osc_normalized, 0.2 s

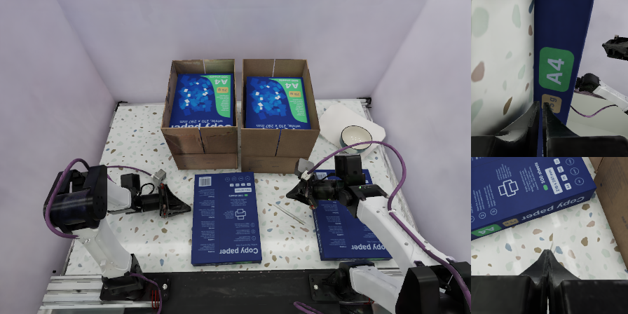R 242 -150 126, 25 86 -44, 96 -28 -1, 0. L 244 179 19, 27 -92 -30, 9 -29 95, 6. Camera -80 -1 851, 54 1 -84, 0 -100 -2

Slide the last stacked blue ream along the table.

[0.001, 0.004, 0.007, 0.006, -0.008, 0.013, 1.00, 0.001, -0.034, 0.006, 0.005, -0.001, -0.006, 0.85]
